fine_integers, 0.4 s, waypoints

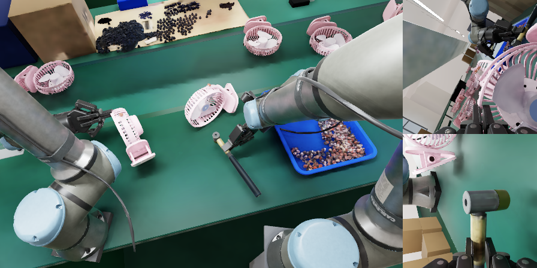R 294 -101 77, -52 71 -48, 36 -33 -87, 16. L 344 283 155, 36 -93 2, -44 -19 -87, 6. Camera -90 -110 776, 52 12 -85, 12 -99 -6
29434,-10055,7734,-19530,-7427,3276,1581,34373,28288,15515,9005,-19302,21734,563

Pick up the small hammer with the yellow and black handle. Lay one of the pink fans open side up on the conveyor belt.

28287,-7117,3742,-19029,-7329,3449,11,34367,28278,15526,9008,-19284,21739,0
